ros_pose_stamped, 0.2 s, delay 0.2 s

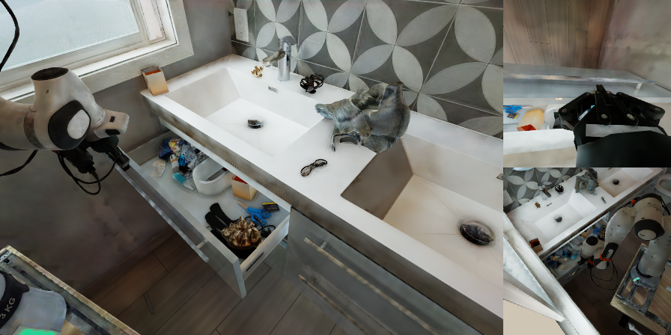R 416 158 -84, 16 8 -98, 20 97 11, 1. Camera 101 -487 447, 62 35 -70, 44 -89 -5
pose: {position: {x: 0.4158, y: 0.1581, z: -0.0843}, orientation: {x: 0.104, y: 0.991, z: 0.049, w: 0.073}}
gripper: {position: 0.0007}

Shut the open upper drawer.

pose: {position: {x: 0.4856, y: 0.1369, z: -0.0861}, orientation: {x: 0.095, y: 0.984, z: 0.062, w: 0.139}}
gripper: {position: 0.0001}
